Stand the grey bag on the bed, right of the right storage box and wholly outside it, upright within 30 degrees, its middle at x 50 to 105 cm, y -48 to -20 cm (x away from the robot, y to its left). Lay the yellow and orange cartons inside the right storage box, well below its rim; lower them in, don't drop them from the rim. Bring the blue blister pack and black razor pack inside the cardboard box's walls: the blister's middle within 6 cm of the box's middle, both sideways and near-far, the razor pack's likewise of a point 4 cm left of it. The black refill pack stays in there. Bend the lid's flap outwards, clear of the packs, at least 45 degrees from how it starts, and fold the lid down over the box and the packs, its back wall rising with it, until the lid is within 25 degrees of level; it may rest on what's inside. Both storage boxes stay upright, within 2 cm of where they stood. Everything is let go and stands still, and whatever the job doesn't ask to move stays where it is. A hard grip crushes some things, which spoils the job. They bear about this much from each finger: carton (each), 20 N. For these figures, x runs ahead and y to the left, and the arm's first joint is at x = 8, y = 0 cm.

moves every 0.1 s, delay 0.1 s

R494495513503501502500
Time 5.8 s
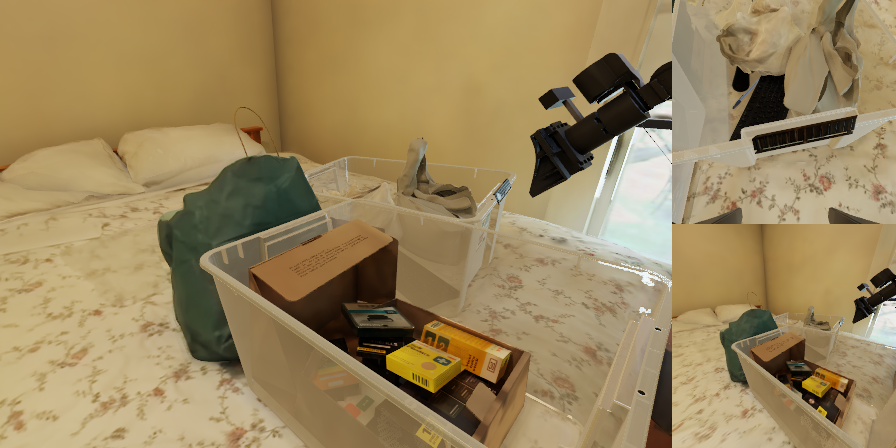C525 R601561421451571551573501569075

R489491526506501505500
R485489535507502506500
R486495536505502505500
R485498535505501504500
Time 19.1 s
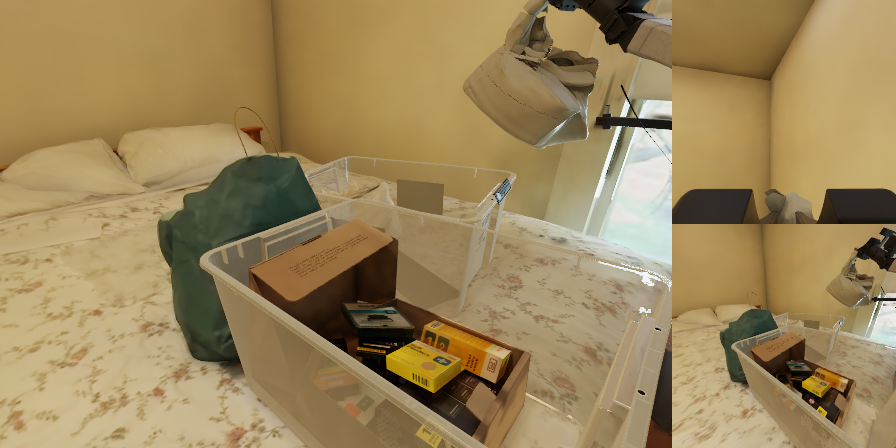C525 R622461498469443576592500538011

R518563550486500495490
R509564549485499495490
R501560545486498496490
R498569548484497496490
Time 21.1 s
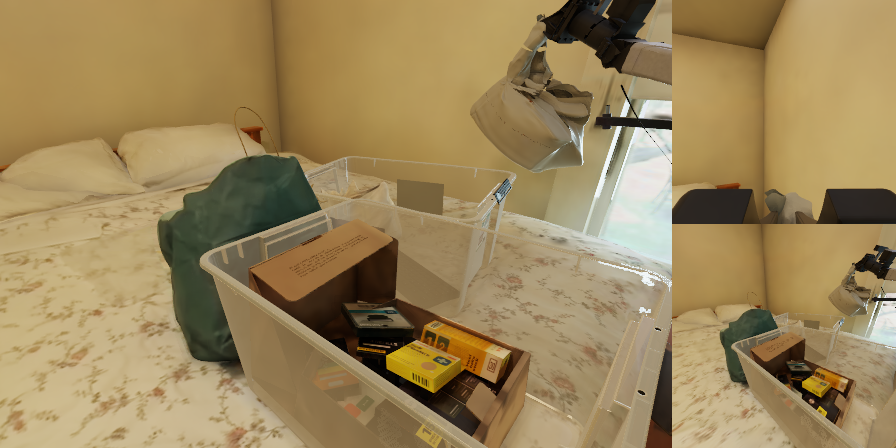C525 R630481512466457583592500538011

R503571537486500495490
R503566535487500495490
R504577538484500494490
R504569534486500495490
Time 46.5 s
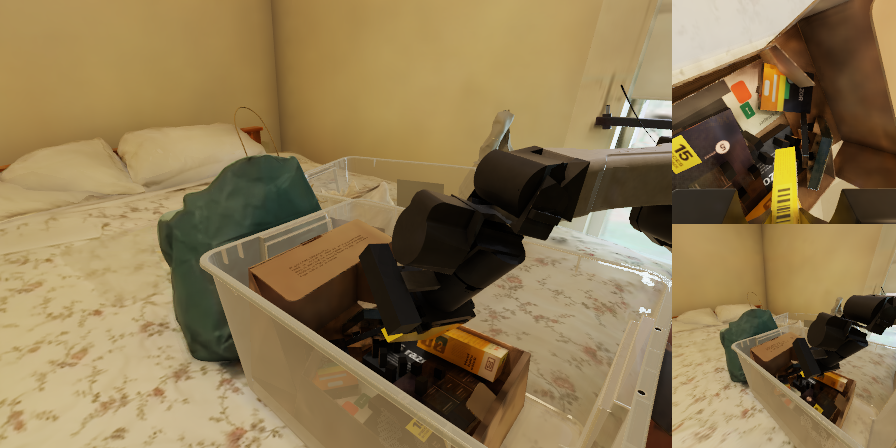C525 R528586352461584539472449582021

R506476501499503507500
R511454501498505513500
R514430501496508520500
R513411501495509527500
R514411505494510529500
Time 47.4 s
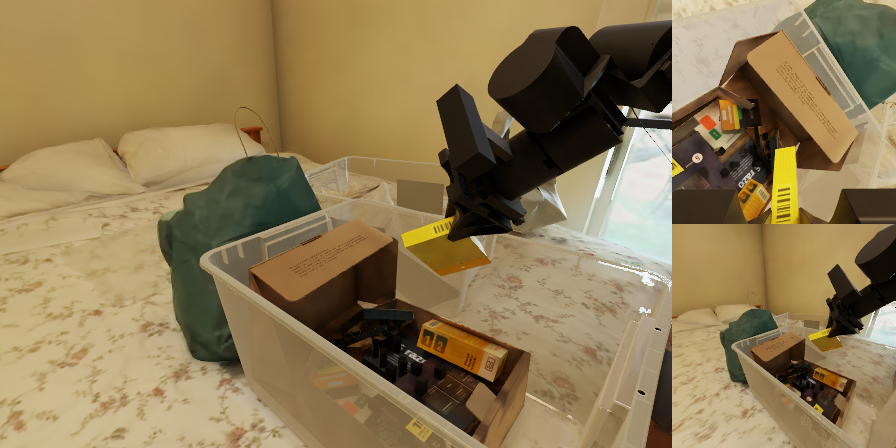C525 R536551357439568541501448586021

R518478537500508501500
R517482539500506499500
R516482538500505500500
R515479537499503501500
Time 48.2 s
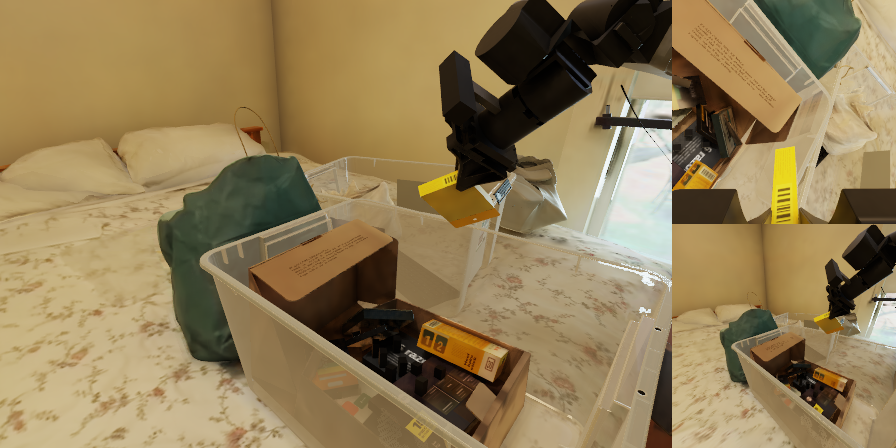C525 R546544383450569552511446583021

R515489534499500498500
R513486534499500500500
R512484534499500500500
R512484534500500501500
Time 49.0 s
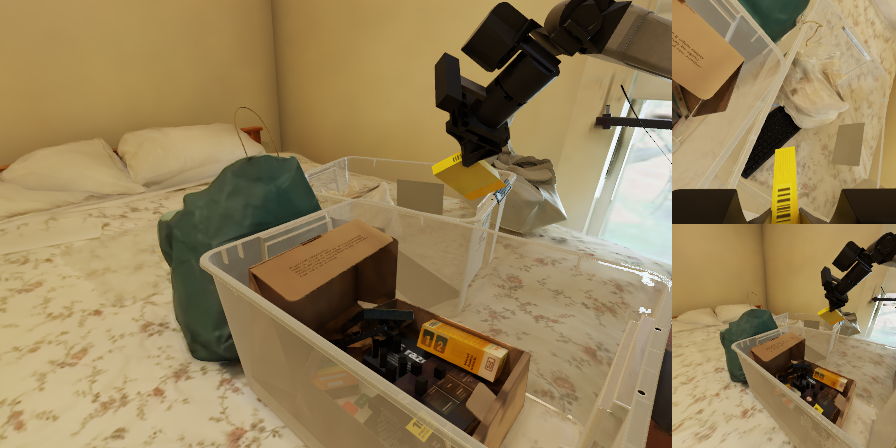C525 R558543410462573557513443581021

R504496536501501503500
R502498536501501503500
R504503536500501502500
R505508537500501501500
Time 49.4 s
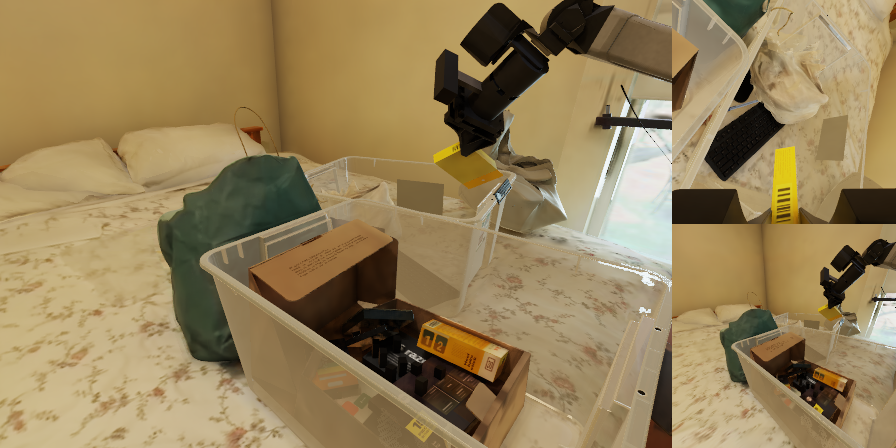C525 R561541424464571561519442579021

R504513537499500500500
R505516536499500499500
R503516537499500499500
R503518537499501499500
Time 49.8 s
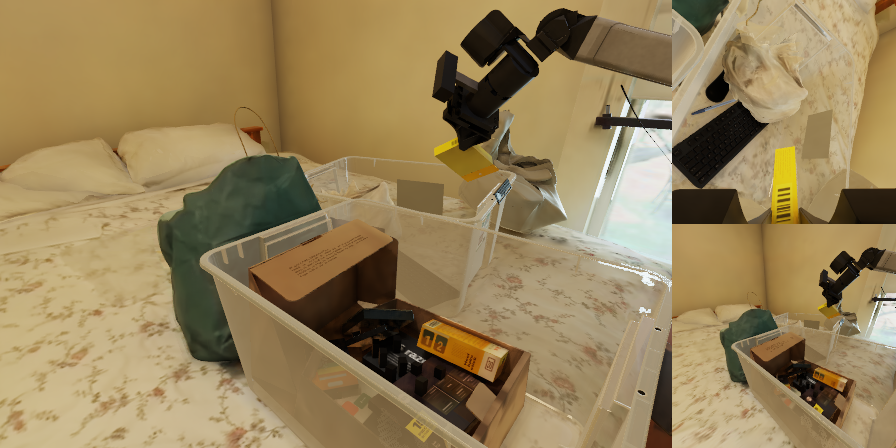C525 R565542437465568564524440576021

R502519538499501498500
R502520537499501499500
R501520537499501500500
R500522535499501501500
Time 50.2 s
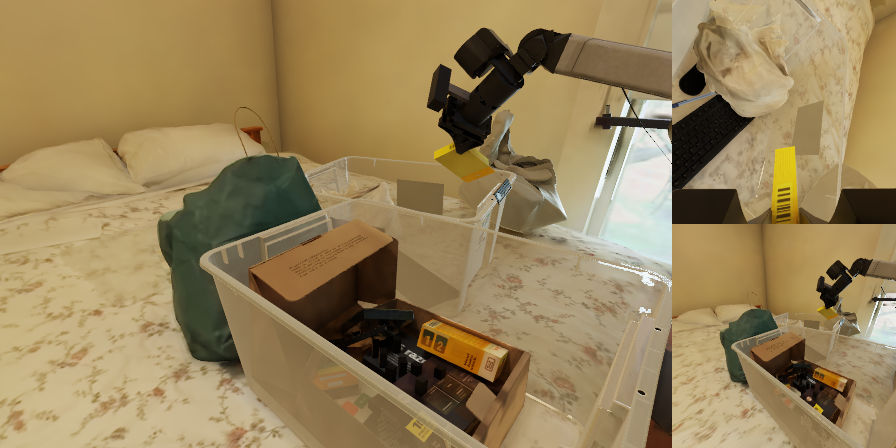C525 R568547450470568566526439575021

R499526532498501500500
R498535527495499497500
R497542523493498495500
R494545519492497495500
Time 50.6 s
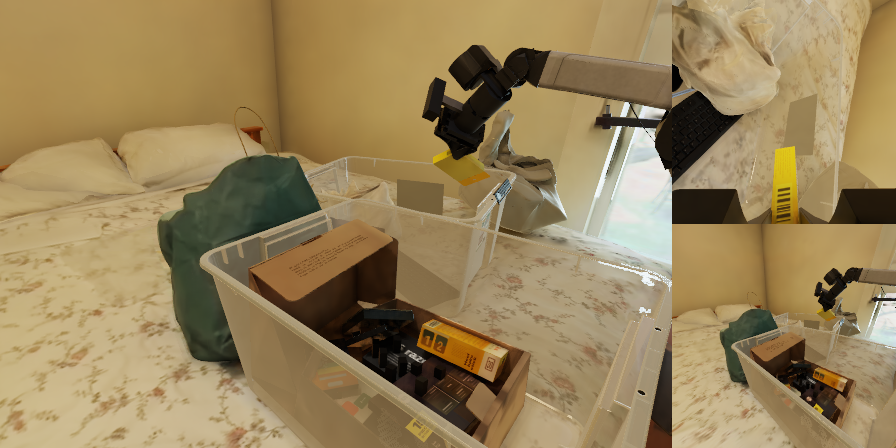C525 R571555461474570567528439574021

R492542517493497497500
R491538515494497498500
R491537514494497499500
R492540513493498498500
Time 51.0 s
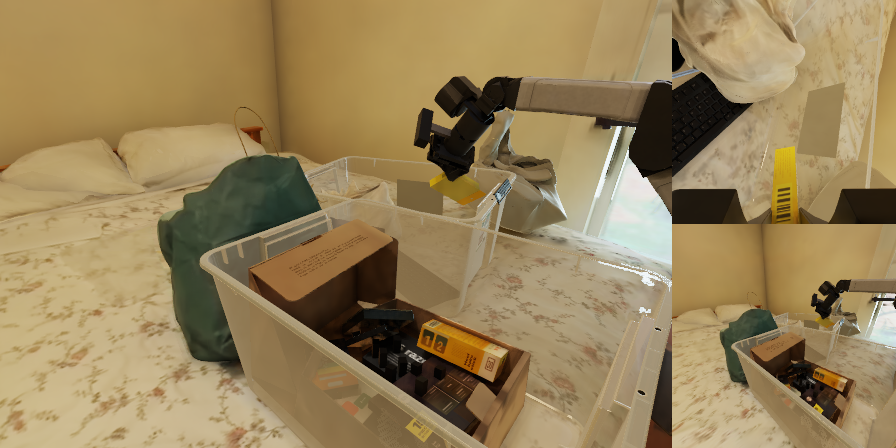C525 R571569466479576561523443579021

R492541514493498498500
R492541514494498498500
R492539513494498498500
R492537512495499499500
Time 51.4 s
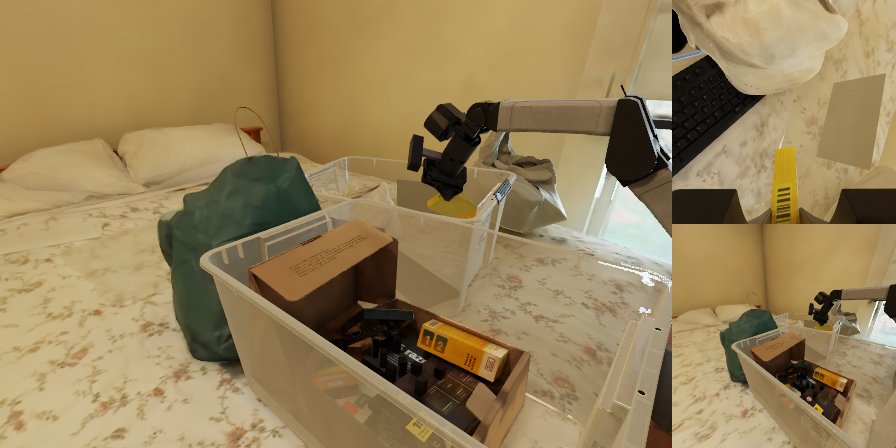C525 R571584469484582555519448583021

R492537510496499500500
R493539507496499501500
R494539505497499501500
R497535500496499500500
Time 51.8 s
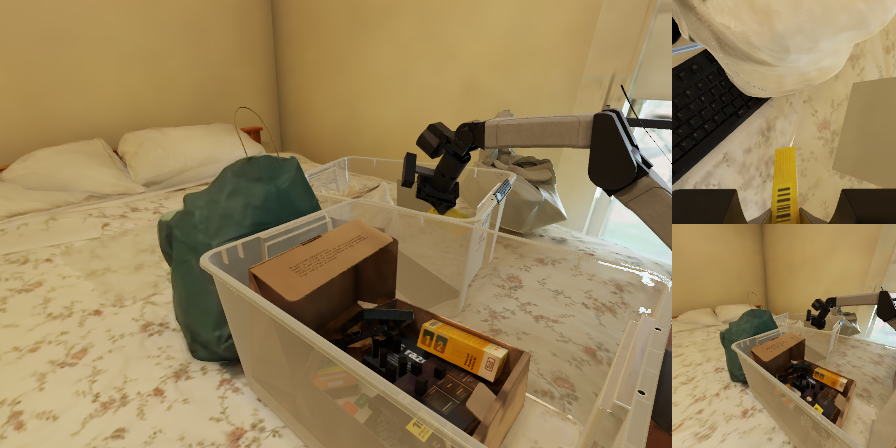C525 R569594472485583553519450584021

R499537498494498498500
R499535498495498499500
R498533499496499500500
R500531498495499499500
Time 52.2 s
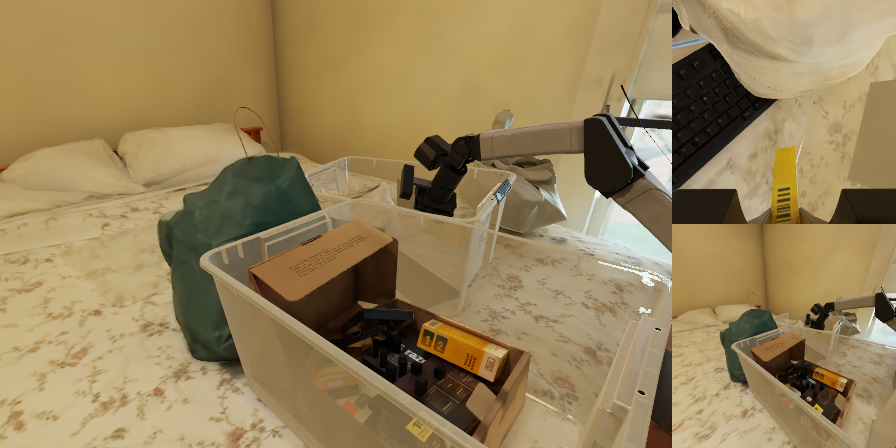C525 R569602472485584552518451585021

R500527498495499499500
R499524499496499500500
R498522499497499500500
R499522499497499500500
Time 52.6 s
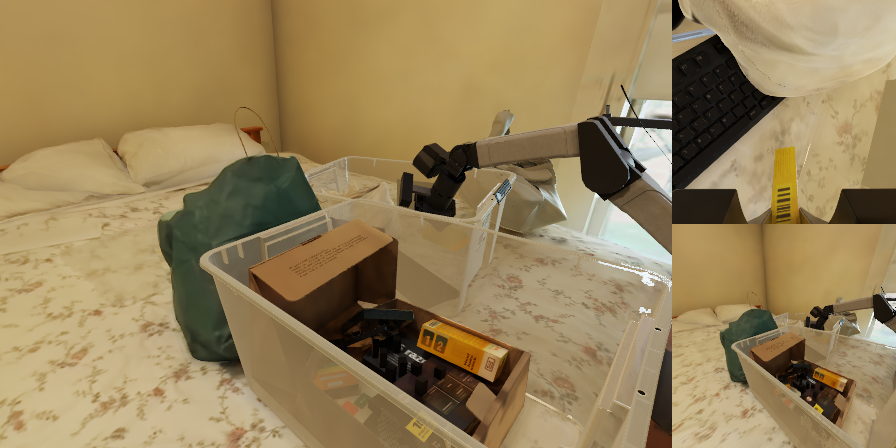C525 R570606472486585551517452586021

R499524498497499500500
R500525498496499500500
R500522498496499500500
R499518498497499500500
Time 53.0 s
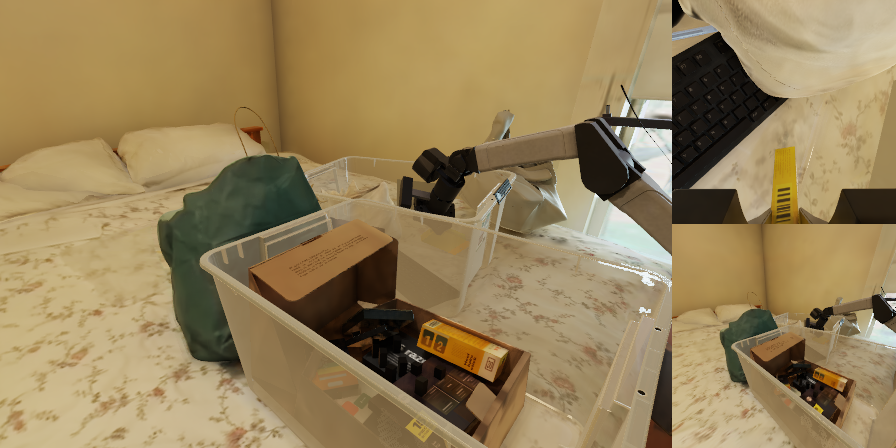C525 R570609472486585551517452586021

R499515498497500500500
R499514498497500500500
R499513498497499500500
R499513498497500500500
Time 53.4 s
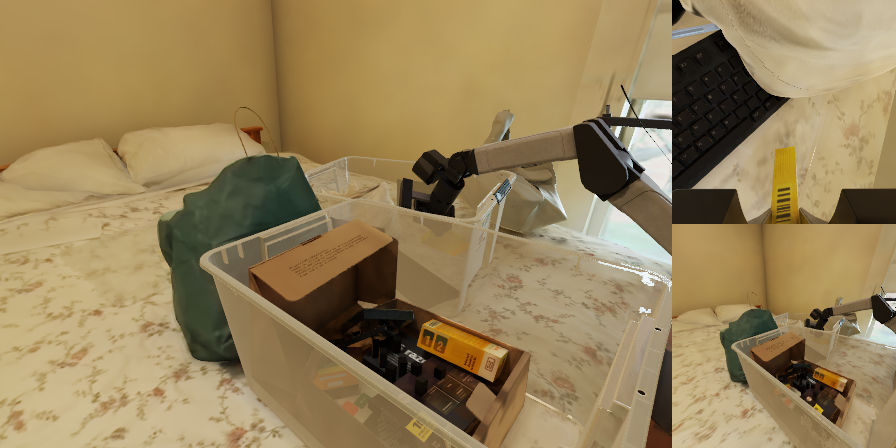C525 R570610472486585551517452586021

R499511499
R499506500
hold
R498496501
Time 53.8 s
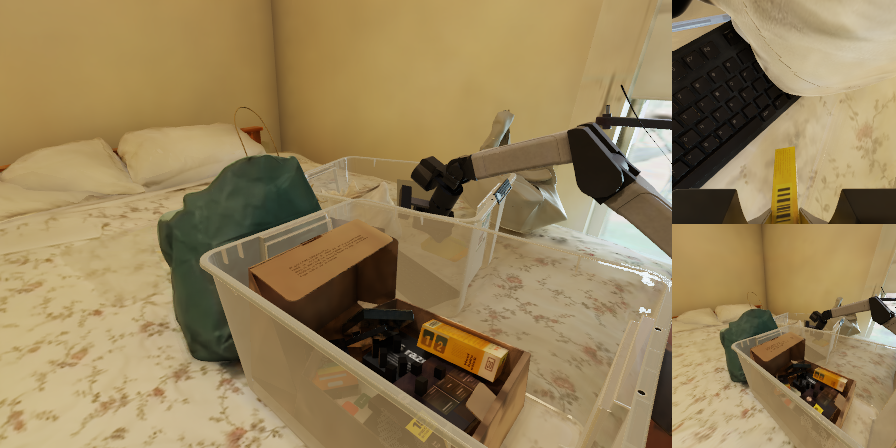C525 R570614471487587548516454587021

R498495502
R498495502
R498494502
R498495502
R498496502
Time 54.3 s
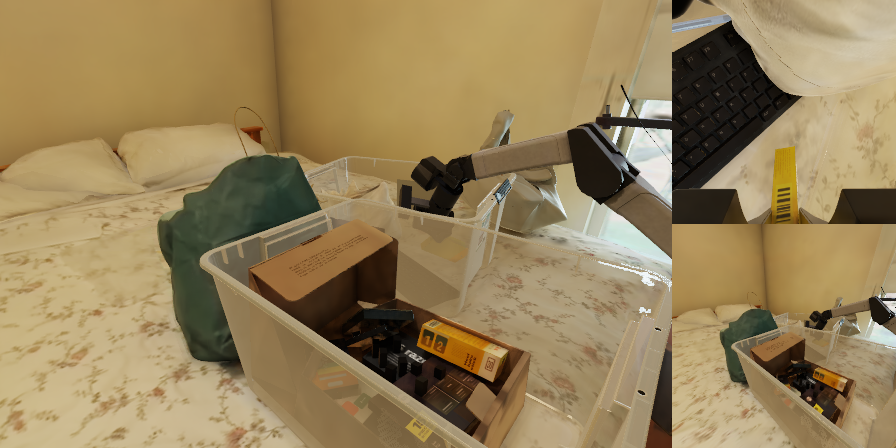C525 R570614471486587548516455588021

R499497501
R499498501
hold
hold
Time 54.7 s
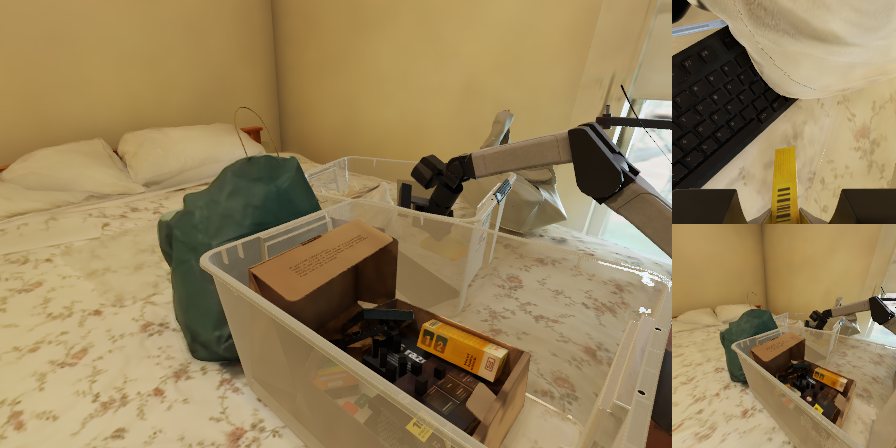C525 R569613471486587548517454587021

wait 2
R501500500500500500524
R501500500500500500524
R500500500500500500515
hold
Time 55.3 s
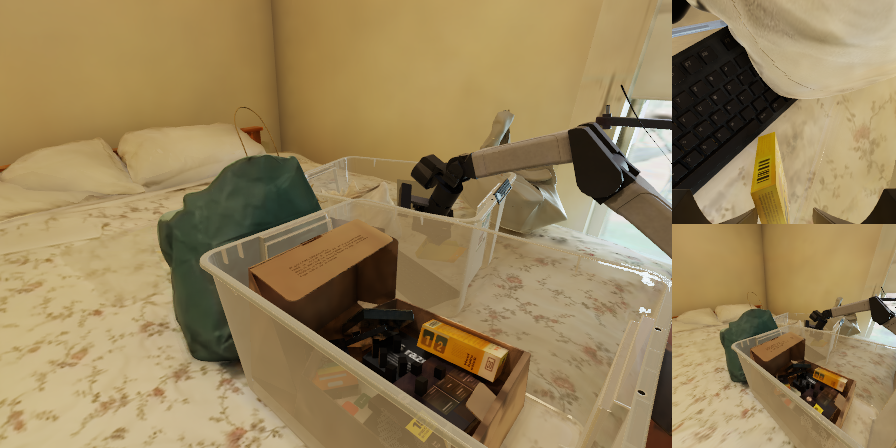C525 R569613471486586548517454587046

hold
hold
hold
hold
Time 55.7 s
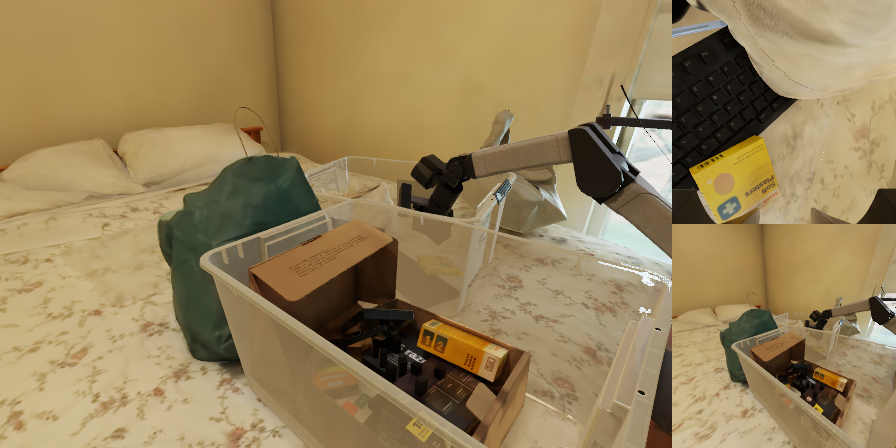C525 R569613471486586548517454587044

hold
R501491496500500500507
R502482491500500500507
R502459491
R500434492
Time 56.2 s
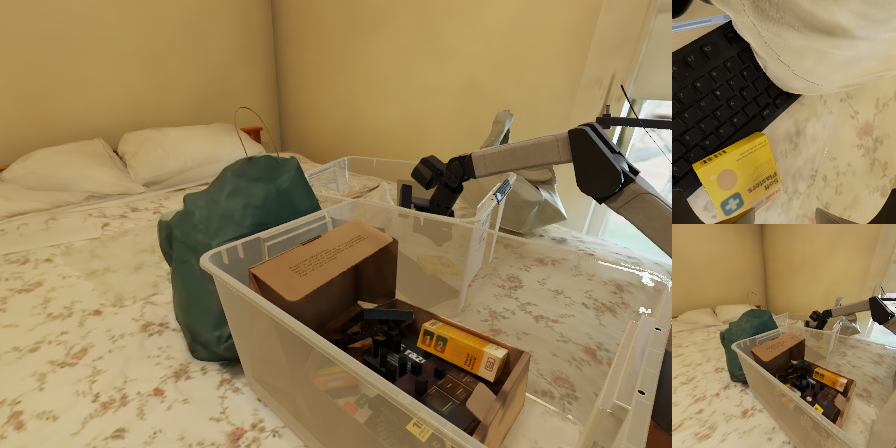C525 R571614470488588546516456588052

R493411495507500506500
R487423502510500510500
R489424496511500510500
R491428486510499508500
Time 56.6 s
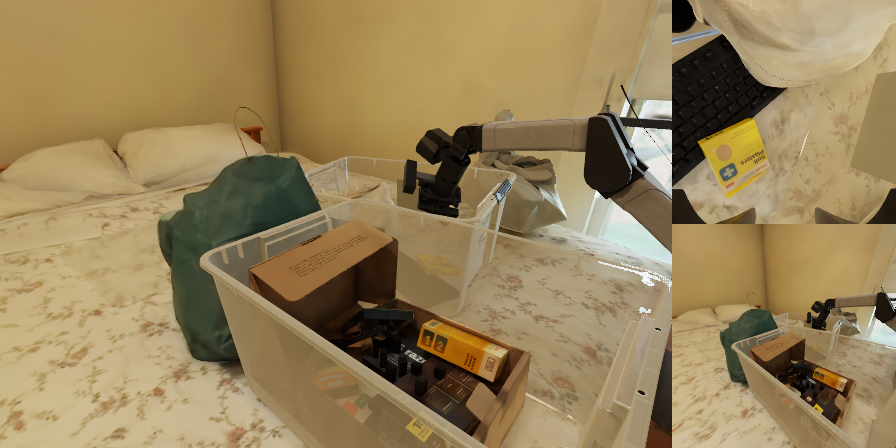C525 R571595469487587548518455587051

R491423479510499508500
R489420470511499510500
R488420463511500512500
R491437458507500510500
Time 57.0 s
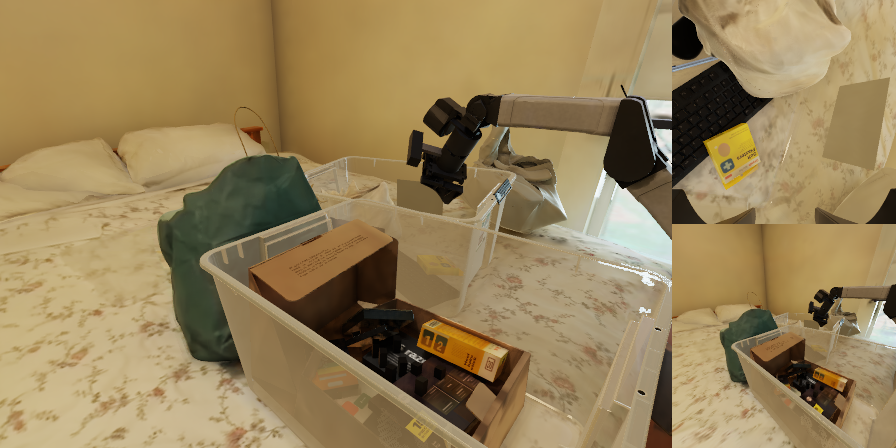C525 R569576464480582554521450584051

R495460455501500508500
R497482453496500504500
R498493452494500503500
R496493451495500504500
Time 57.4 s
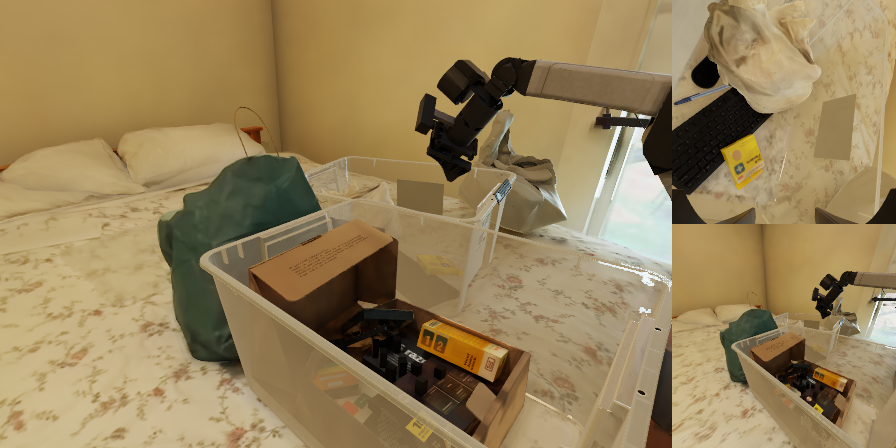C525 R566562452472578556525450583051

R495487449496500506500
R496483449496499507500
R497483449496499507500
R497486449495500507500
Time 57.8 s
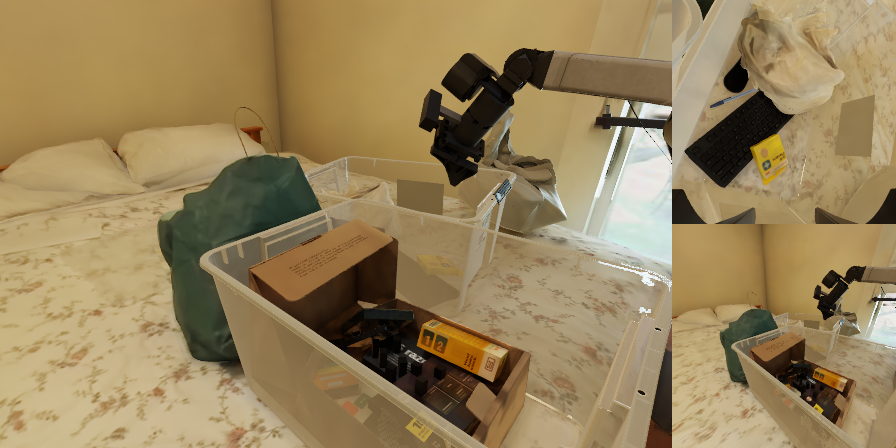C525 R563559438467579553527454585051

R497489449495500507500
R497493448494499506500
R498494448494499506500
R498495449494501505500
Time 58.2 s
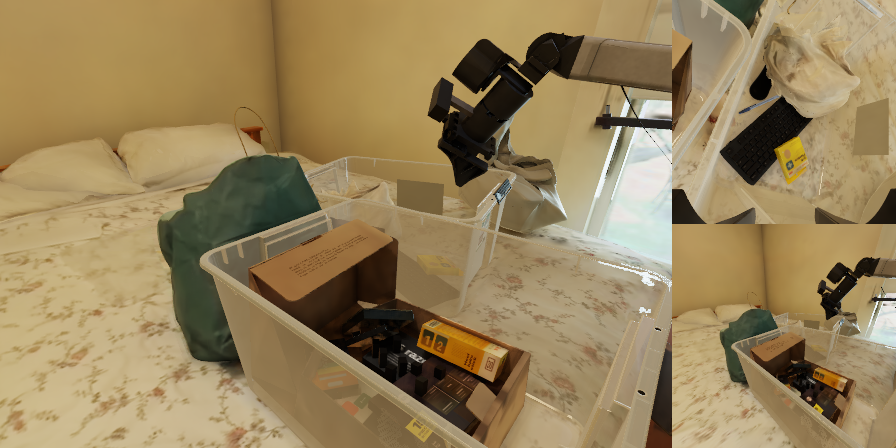C525 R561555424462578549529460587051

R499496448493503505500
R499498449492506504500
R500499451492508504500
R500498453493509504506
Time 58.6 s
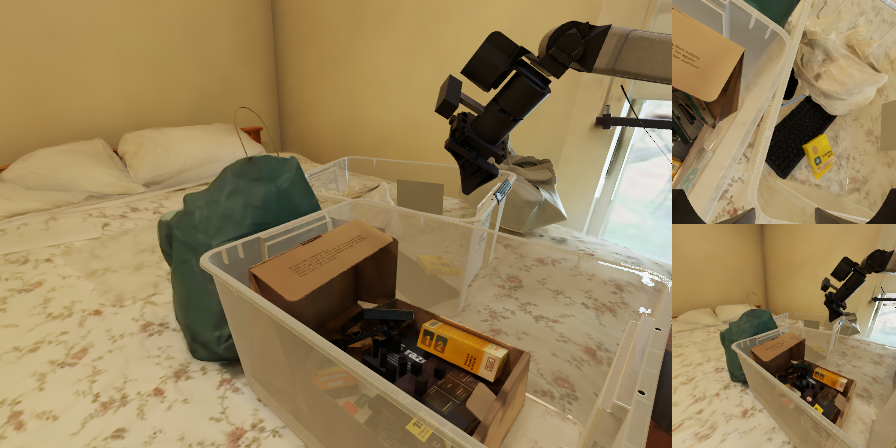C525 R560555408460581543531468589051

R498496454494510505506
R498495454494510506505
R496494455494510507500
R496494456494510507500
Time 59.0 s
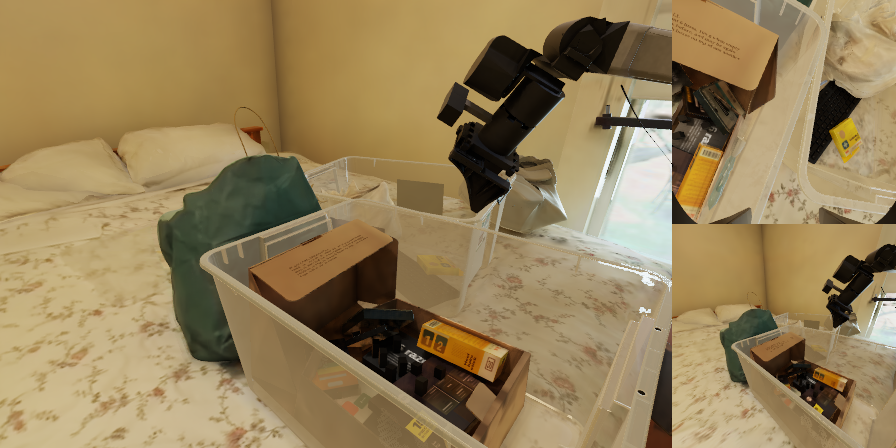C525 R559557393463584539538475589058

R496495456494510507500
R495497456494510507500
R496501456493511506500
R496507458493511505507
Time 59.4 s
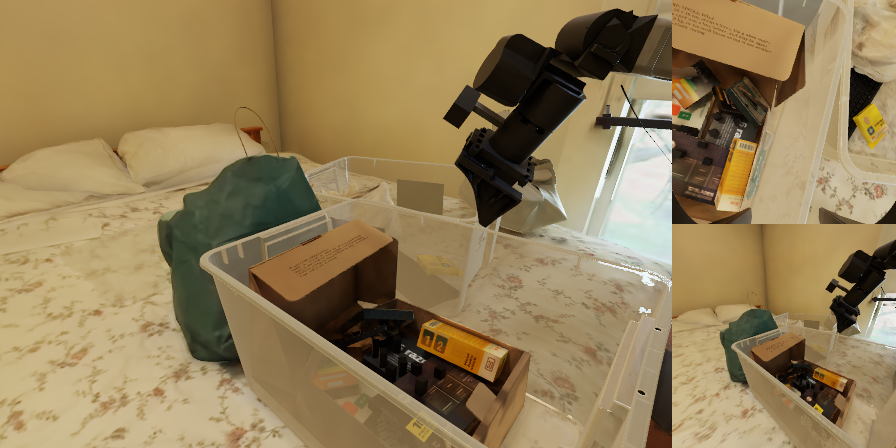C525 R558557379463585536546483587058

R496514460492511505507
R497525466493511502500
R501537470493510499500
R504543478494509497500
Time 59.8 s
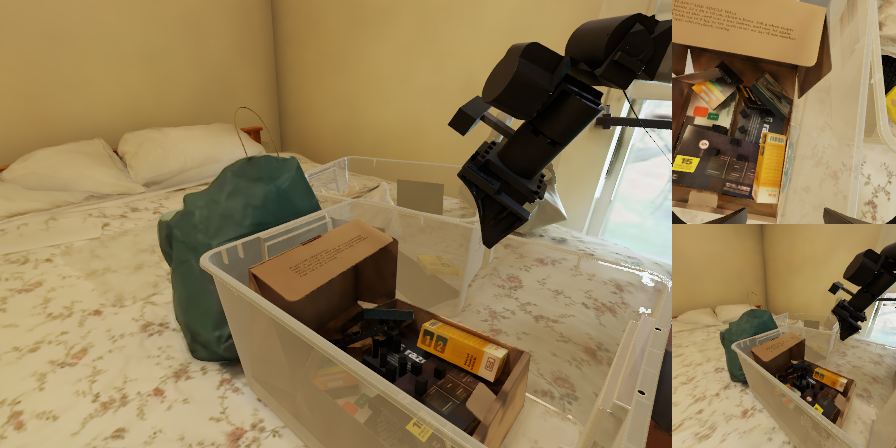C525 R556561367462586533555493583066

R505546483494508497500
R506543486494506497500
R508537487495504497500
R508530488495503497500
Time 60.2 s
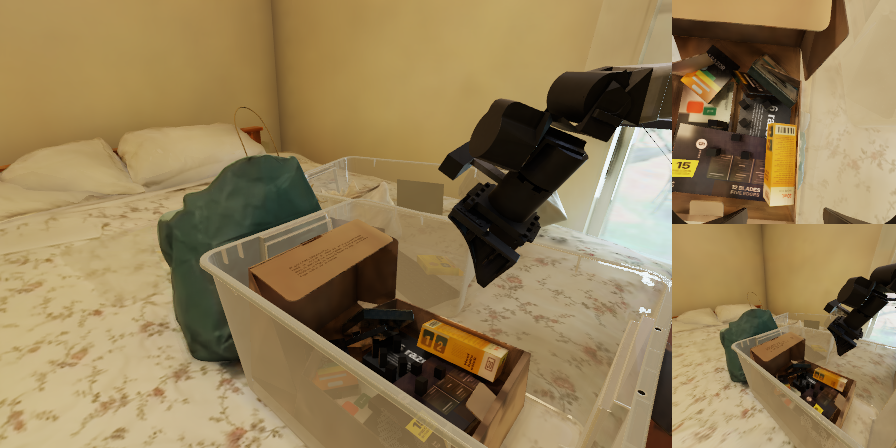C525 R555575363466589532562495578065

R507520489496502498500
R506517490497501499500
R506518490497500499500
R508519491497500498500
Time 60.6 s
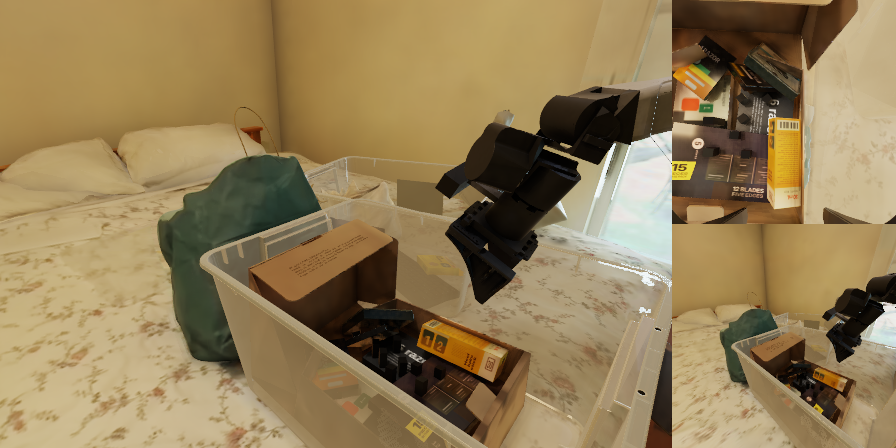C525 R556581362468590530565498576065

R508516491498500497500
R507514491498500498500
R506514491
R507516491498500497500
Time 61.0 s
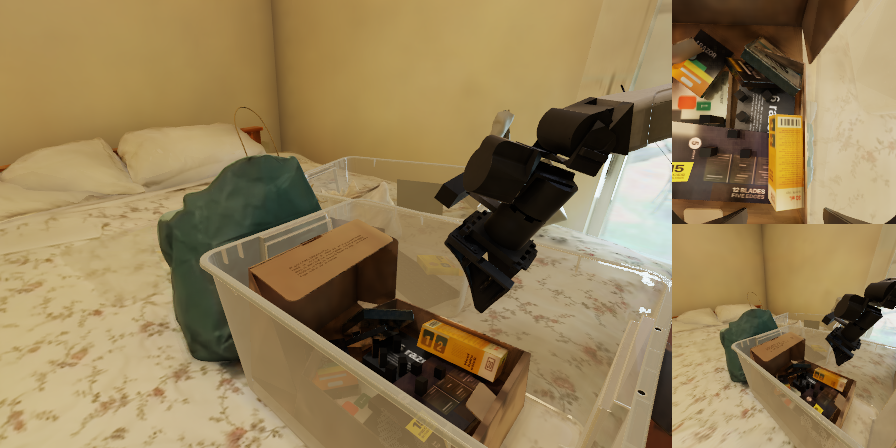C525 R556584362468590529566499575065

R508516491498499497500
R507514492498499498500
R508513492499499497500
R507509493499499497500
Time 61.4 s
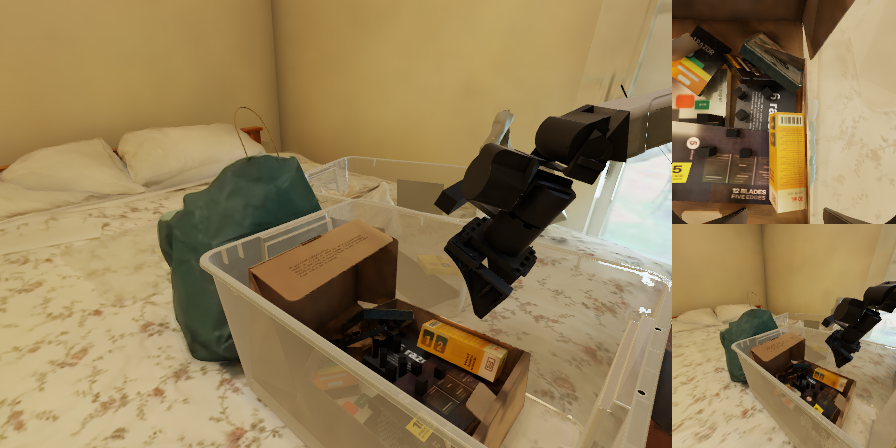C525 R556586361469591528567499575065

R506508493
R506508493499498498500
R506508493499498498500
R506507494
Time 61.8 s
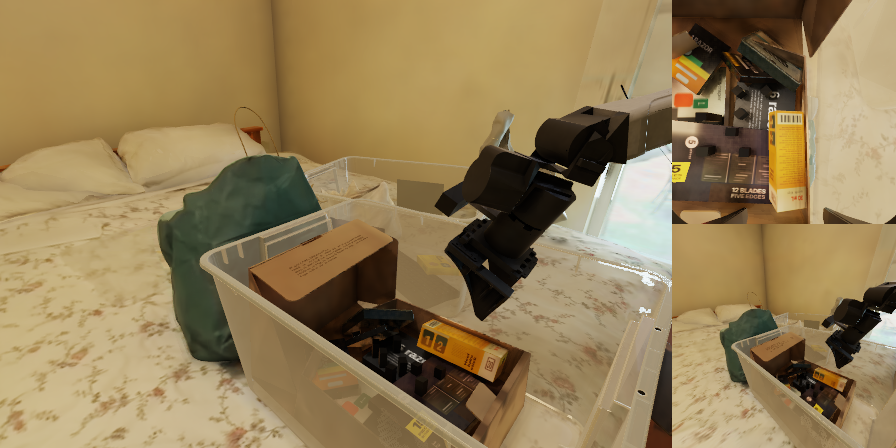C525 R557587361470591528567499575065

R503503496
R501500498
hold
hold
